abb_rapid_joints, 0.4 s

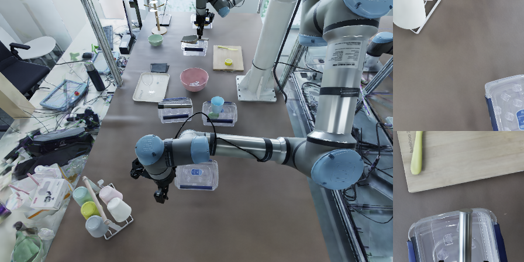R joints 49 -91 118 -84 121 -115, 405 -444 150, 0 0 -100, 23 97 0, 46. L joints -94 -93 -91 -77 -137 22, 486 843 251, -6 -3 -100, -23 -97 5, 88. Camera 368 1123 1015, 3 -59 -81, -100 -4 0
T_ROB_R: MoveAbsJ [48.6,-90.8,118.2,-84.2,121.4,-115.5], vmax, fine, tool0;
T_ROB_R: g_MoveTo 46.5;
T_ROB_L: MoveAbsJ [-94.4,-92.8,-91.3,-77.5,-137.4,22.5], vmax, fine, tool0;
T_ROB_L: g_MoveTo 87.6;

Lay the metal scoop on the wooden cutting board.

T_ROB_R: MoveAbsJ [46.8,-90.8,114.8,-79.9,120.4,-113.7], vmax, fine, tool0;
T_ROB_R: g_MoveTo 45.6;
